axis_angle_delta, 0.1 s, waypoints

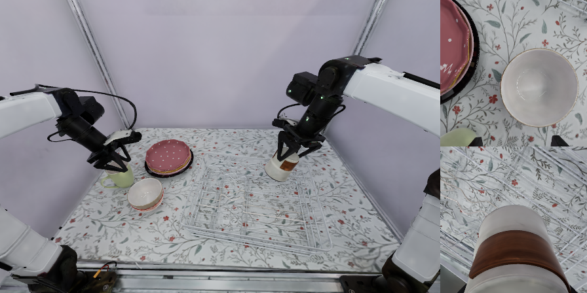R 275 -184 233, -6 29 -95, 39 -87 -29, 65. L 287 330 187, 3 -46 -89, -96 -25 9, 51. Camera -93 8 579, 77 2 -64, 2 -100 -1

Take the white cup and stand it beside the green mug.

right position: -0.4 2.4 2.4; rotation: 0.96 0.17 -0.23 12.3; gripper: 2.3
left position: -0.3 -3.8 2.0; rotation: -0.94 -0.28 -0.21 11.1; gripper: 5.2
